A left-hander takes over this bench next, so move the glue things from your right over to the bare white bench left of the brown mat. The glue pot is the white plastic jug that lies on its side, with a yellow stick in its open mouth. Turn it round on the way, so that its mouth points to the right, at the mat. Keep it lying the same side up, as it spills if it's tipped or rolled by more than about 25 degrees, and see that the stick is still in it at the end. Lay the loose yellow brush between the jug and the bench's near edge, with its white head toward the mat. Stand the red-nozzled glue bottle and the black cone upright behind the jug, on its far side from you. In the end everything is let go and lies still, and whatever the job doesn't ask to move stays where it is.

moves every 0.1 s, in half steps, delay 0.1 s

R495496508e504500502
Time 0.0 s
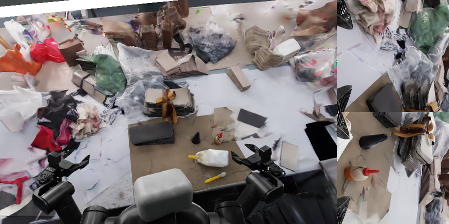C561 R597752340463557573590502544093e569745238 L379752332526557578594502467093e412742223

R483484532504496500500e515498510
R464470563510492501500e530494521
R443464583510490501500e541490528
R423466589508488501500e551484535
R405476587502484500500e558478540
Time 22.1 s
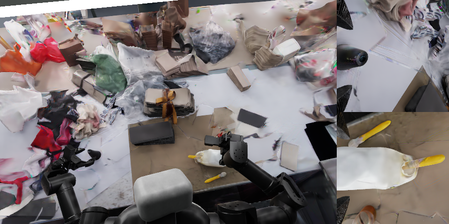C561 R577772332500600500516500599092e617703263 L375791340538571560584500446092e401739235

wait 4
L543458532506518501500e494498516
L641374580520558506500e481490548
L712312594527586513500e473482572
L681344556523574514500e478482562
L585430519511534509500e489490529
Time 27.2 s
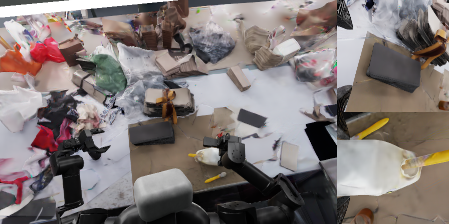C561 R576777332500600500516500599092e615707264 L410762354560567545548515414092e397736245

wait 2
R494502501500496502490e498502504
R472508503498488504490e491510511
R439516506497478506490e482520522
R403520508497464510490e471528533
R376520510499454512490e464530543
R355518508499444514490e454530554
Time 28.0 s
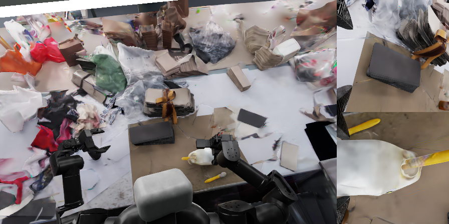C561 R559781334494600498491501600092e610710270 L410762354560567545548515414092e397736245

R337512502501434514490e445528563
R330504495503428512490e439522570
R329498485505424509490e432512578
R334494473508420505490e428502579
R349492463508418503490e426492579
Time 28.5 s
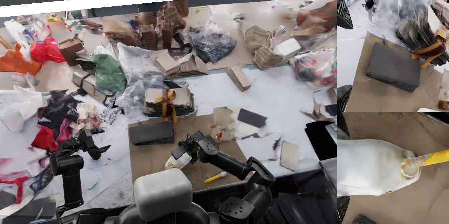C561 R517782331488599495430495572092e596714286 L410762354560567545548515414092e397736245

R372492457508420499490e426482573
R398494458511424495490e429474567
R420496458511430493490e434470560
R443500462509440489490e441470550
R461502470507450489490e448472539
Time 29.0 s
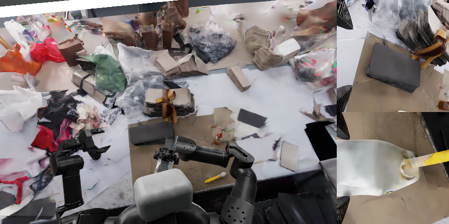C561 R493780321496600498401496513092e580709302 L410762354560567545548515414092e397736245

R476502478505464492490e463478528
R489502487503480494490e478486516
R495502493500492498490e489494507
R496502496
R496500496
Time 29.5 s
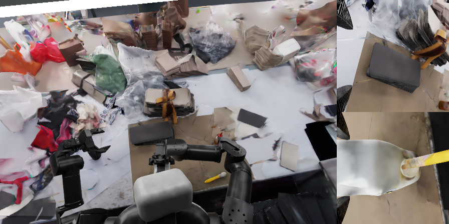C561 R490781319500600500400500496092e574706306 L410762354560567545548515414092e397736245

R499500494
R498500496
R498500496
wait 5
R498512500e496504500
R498530500e494512495
R502536500e495514493
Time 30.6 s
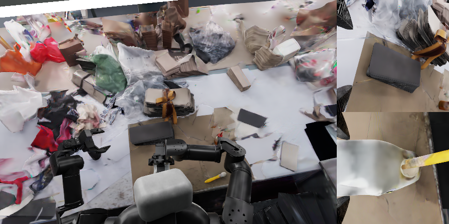C561 R489783318499600500400499495092e573706306 L410762354560567545548515414092e397736245

R504522498e496510496
R502508500
hold
hold
hold
R500500502500500500514
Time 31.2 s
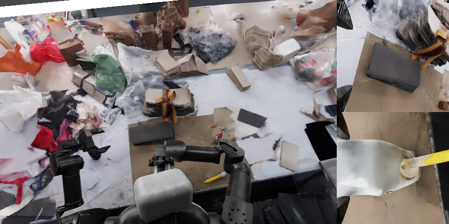C561 R490786318500600500400500496092e573707306 L410762354560567545548515414092e397736245

R500498500
hold
hold
hold
hold
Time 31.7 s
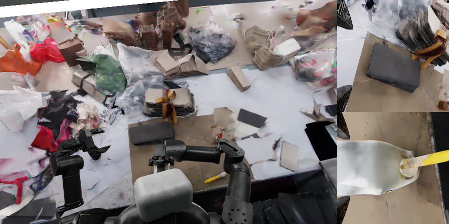C561 R489785318500600500400499496092e573707306 L410762354560567545548515414092e397736245

R500470500e502490504
R500412502e507470513
R499394506e509464515
R497440508e505478509
R500486504
hold
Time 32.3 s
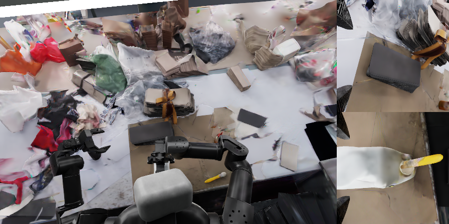C561 R489771318500600500400499495092e574703308 L410762354560567545548515414092e397736245

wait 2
R505500509498506500500e504500498
R515500528494520503500e515504493
R530500557485540507500e530510483
R552502584477558512500e543516474
R576502604474572516500e556516465
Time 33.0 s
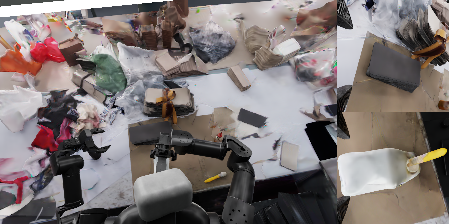C561 R495770328493599490402496520092e580704304 L410762354560567545548515414092e397736245

R607504617472584519500e564514458
R635504622470592523500e567512452
R667502621470596523500e570508447
R690498611473596525500e568502444
R705492597479594526500e566496444
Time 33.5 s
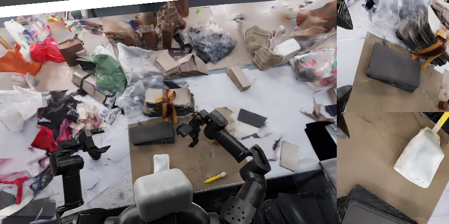C561 R530770357460590483449494586092e595706293 L410762354560567545548515414092e397736245

R711488577484588522500e560492446
R699484556488578521500e549490453
R673482539492566517500e540488460
R635484522495548514500e529488471
R581490510497528508500e516492483
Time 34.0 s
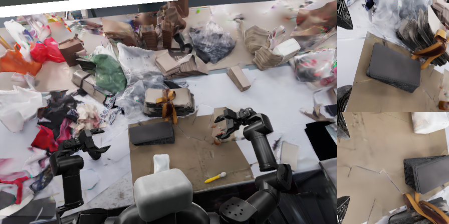C561 R576765371441580506511500599092e607704283 L410762354560567545548515414092e397736245

R534498503500512502500e507498493
R506500501
hold
hold
hold
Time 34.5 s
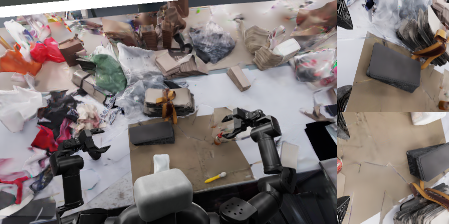C561 R580765372440580509516501599092e610703279 L410762354560567545548515414092e397736245

R513510493500504502500e505502490
R544530478500514502500e517504468
R583552458500524502500e532502443
R602558446498528502500e537496431
R598548447498526500500e532490437
R568530465500518498500e522490456
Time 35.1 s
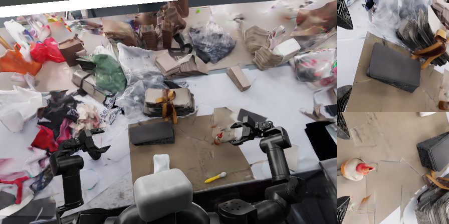C561 R598774363441578522535500594092e615703270 L410762354560567545548515414092e397736245

R530514481498508498500e510496479
R505504494
hold
hold
hold
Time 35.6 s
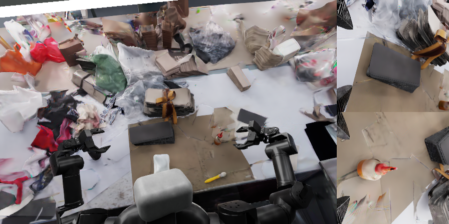C561 R602776361443579523538500592092e617702266 L410762354560567545548515414092e397736245

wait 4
L506500503e500500502
L521496506502506502500e501500508
L547490513504514504500e504500519
L573486517506522505500e505498529
L595482518507530507500e506498537
L613480515509536509500e508496543
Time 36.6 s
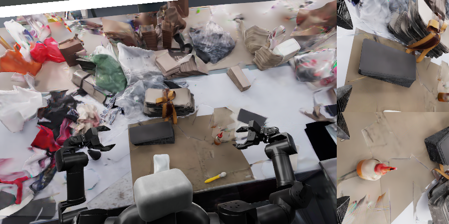C561 R602776361443579523538500592092e617702266 L423759357563567538534519408092e398736250

L627476515511542511500e509494549
L636476506513546515500e511490553
L643476496514548518500e511488555
L646478483516552518500e512484558
L644482470516556522500e512480560
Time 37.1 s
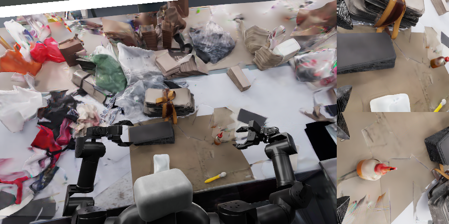C561 R602776361443579523538500592092e617702266 L457754357566572519492532406092e401733263

L635488459516556524500e514476562
L626494450518556526500e514474560
L610506441517558528500e512472558
L597514433517558530500e513468556
L577522431517554532500e511466551
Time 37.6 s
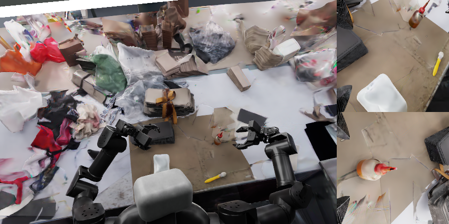C561 R602776361443579523538500592092e617702266 L487754344552585501441537428092e404726278

L559530430517554532500e509464547
L539536432515552532500e508464543
L521540436515548532500e506464541
L506540442513544531500e505464535
L493542449511540531500e505466533
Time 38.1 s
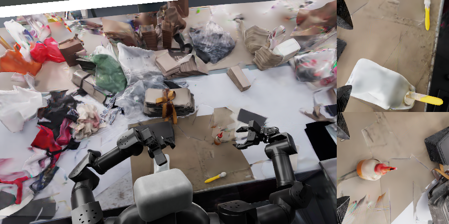C561 R602776361443579523538500592092e617702266 L496762327525597495408522467092e406718289

L486538458511534527500e503468528
L481534464510530525500e502472522
L477530472506526523500e502476518
L478524478504520517500e501480514
L483516486505514513500e501486510
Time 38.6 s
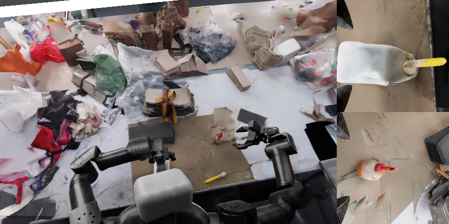C561 R602776361443579523538500592092e617702266 L491771319503600499400503491092e406711294

L489510491503510508500e501492506
L496504496e502496502
hold
hold
hold
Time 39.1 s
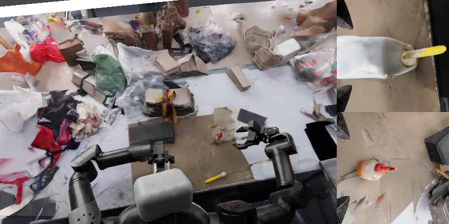C561 R602776361443579523538500592092e617702266 L489772318500600500400500496092e406710295

hold
L502520502e502506496
L500560504500498500500e503518490
L496574500e501522486
L495544493e501514492
L498512496
hold
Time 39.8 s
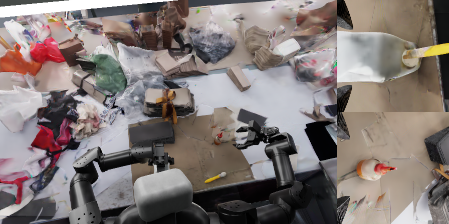C561 R602776361443579523538500592092e617702266 L489782319499600500400499495092e407713293

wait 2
L502510500e500504498
L502528498e503510494
L500534498e503510494
L498520496e500506496
L498506498
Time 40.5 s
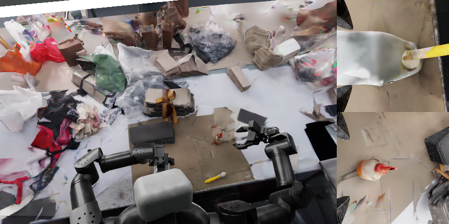C561 R602776361443579523538500592092e617702266 L489787319500600500400500495092e408714293

hold
hold
hold
L500500498500500500484
L500500498500500500484
L500500498500500500485
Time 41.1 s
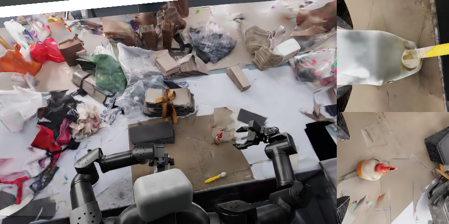C561 R602776361443579523538500592092e617702266 L489787319500600500400500495092e408714293

L500500498500500500485e498492504
L500502498500500500485e498492504
hold
hold
hold
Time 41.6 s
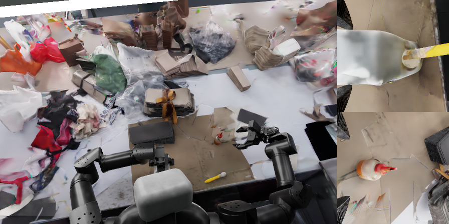C561 R602776361443579523538500592092e617702266 L489787319500600500400500495092e407713294

L502470500e495490506
L502416500e491476513
L501396508e490470515
L502434516504500496490e493480509
L499480508
L499494506
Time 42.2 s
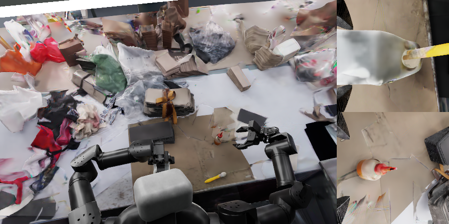C561 R602776361443579523538500592092e617702266 L489773318500600499400500495092e406710295

L501494506
L499494506
L502494504
L502494504
L500496504
hold
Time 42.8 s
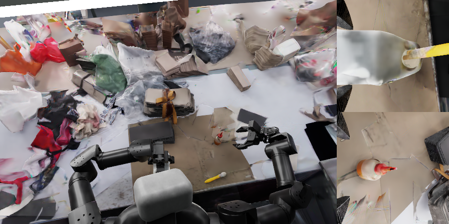C561 R602776361443579523538500592092e617702266 L489773318500600499400500495092e406710295

hold
hold
L492500501500492498490e491504493
L468502503498474496490e469514471
L431508505496452496490e441524444
L397510504494436495490e422524420
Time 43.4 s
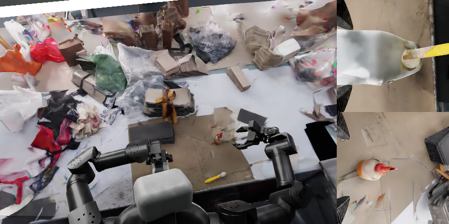C561 R602776361443579523538500592092e617702266 L482773319503600499403502477092e399711289

L371508499496428498490e411514405
L356504492498428504490e413502401
L361500484499436506490e425488408
L387496483501450506490e441482426
L429494489501470506490e464486454
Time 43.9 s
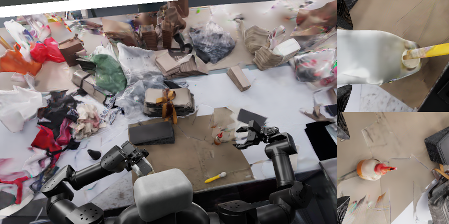C561 R602776361443579523538500592092e617702266 L450773318501600499432500427092e382712270

L473498493502490502490e486494480
L494500497
hold
hold
hold
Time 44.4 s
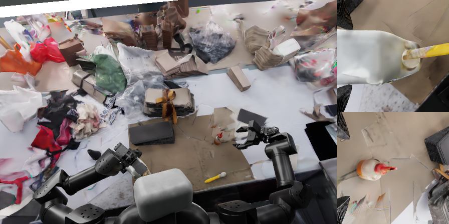C561 R602776361443579523538500592092e617702266 L446773317500600500435500424092e378711264

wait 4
L498502502500498500490e500502498
L494504501498494498490e499506492
L488506503498488496490e498510482
L480510504497482492490e495514469
L468514503497476492490e494514459
L454516501497470492490e491514451
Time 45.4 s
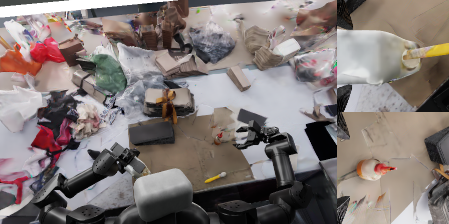C561 R602776361443579523538500592092e617702266 L443774318505600499444502417092e378713259

L444518500497466492490e491512445
L430520497494464495490e490508441
L416522494496462498490e490504437
L407522489496462498490e489498433
L395520481496462502490e487490432
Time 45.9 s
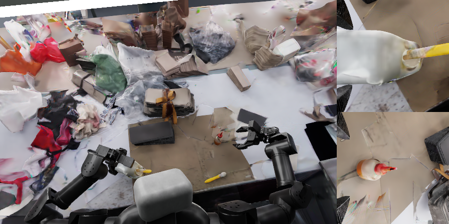C561 R602776361443579523538500592092e617702266 L425779317510599499472502404092e375714244

L390516479498462504490e486484436
L390512475497466506490e488480440
L390508471497468508490e489478447
L398504472497472510490e491476453
L408500475499476510490e492476461
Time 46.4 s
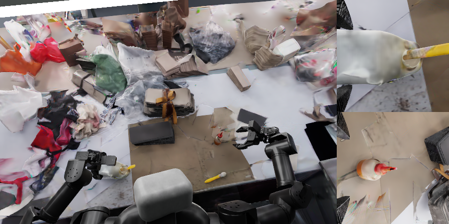C561 R602776361443579523538500592092e617702266 L398782311505600500501500400092e372710230

L426498478499480508490e493480467
L443496482499486506490e494484477
L467498489500492504490e497488486
L484498494e499494494
L494500497
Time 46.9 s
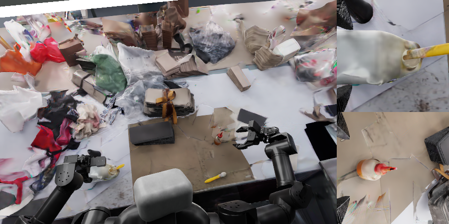C561 R602776361443579523538500592092e617702266 L387781308500600500511500401092e371707225

hold
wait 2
L498514498e502504500
L498538498e504510502
L502544498e506512503
L502526496e504508502
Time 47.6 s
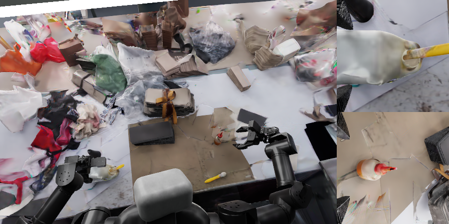C561 R602776361443579523538500592092e617702266 L386786308500600500511500401092e372707225

L502506500
hold
hold
hold
L502500502500500498514
L502498500
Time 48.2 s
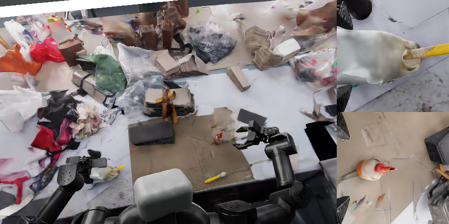C561 R602776361443579523538500592092e617702266 L386787308500600500511500401092e372708225

hold
hold
L500502496
L500502496
hold
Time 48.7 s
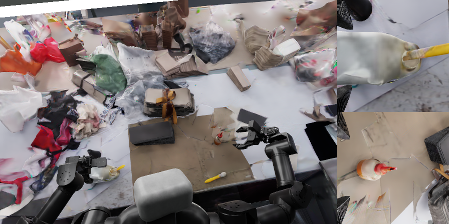C561 R602776361443579523538500592092e617702266 L386787308500600501511501401092e372708225

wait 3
L500470502e498496502
L500412502e494486499
L499396506e492484497
L497440510e494490499
L500484504
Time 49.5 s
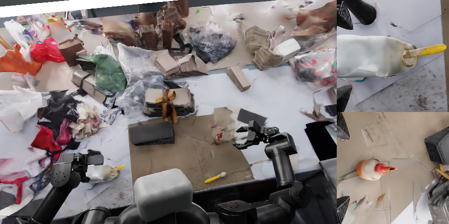C561 R602776361443579523538500592092e616703267 L386772308501600500511500401092e371706224

hold
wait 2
R485530511e487518509
R448594535502502500500e454554540
R403640549e423576565
R400614534498498502500e428560557
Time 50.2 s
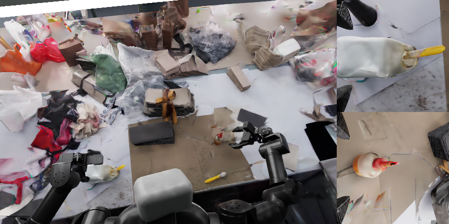C561 R592793367444579525539499592092e611708271 L386772308501600500511500401092e371706224

R450546517e463524530
R495504510
R506498503
hold
hold
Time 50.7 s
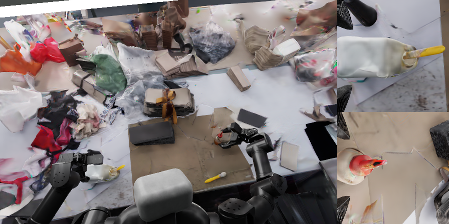C561 R585798369443578524538500592092e604714277 L386772308500600500511500401092e371706224

R502502500500500500460
R502502500500500500460
R500502500500500500460
R496500500500500500467
R498500500500500500478
